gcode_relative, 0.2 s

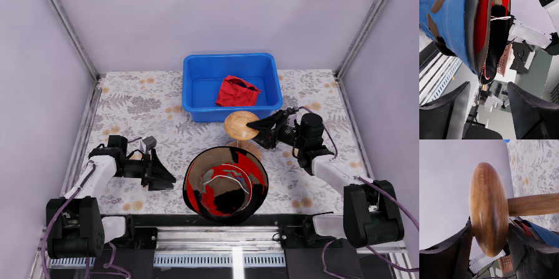R 304 -110 220, 56 80 -18, -17 -10 -98, 45. L 140 149 181, 4 -96 -26, 3 -26 96, 50. Camera -186 16 976, 51 1 -86, 0 -100 -2

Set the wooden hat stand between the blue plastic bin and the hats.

T1 G91 G1 X0.3 Y2.1 Z-11.6 A0.0 B0.0 C0.6 S0.0
T2 G91 G1 X0.0 Y0.0 Z0.0 A0.0 B0.0 C0.0 S50.4
